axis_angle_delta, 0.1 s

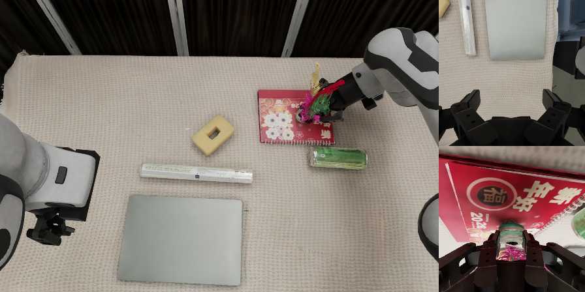R 671 -220 48, -24 69 -68, -96 -28 5, 28. L 330 256 303, -1 3 -100, -100 1 1, 85. Camera 241 -4 855, 36 3 -93, 7 -100 0

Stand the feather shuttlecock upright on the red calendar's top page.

right position: 0.5 1.3 0.6; rotation: 0.90 -0.15 0.41 4.7; gripper: 0.0
